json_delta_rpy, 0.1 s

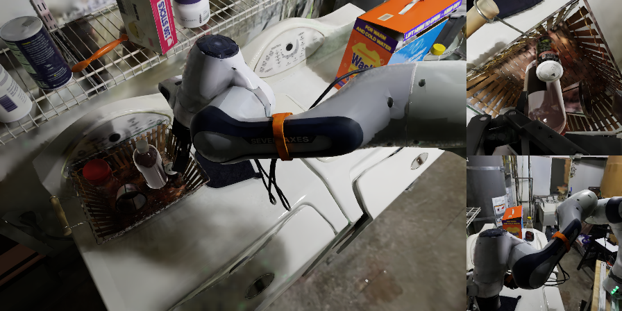R 488 595 186, 2 34 -94, -100 7 1, 82. Camera 70 474 813, 55 -2 -84, -5 -100 -1

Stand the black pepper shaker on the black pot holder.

{"arm": {"position": {"x": 0.4, "y": -0.8, "z": 0.0}}}
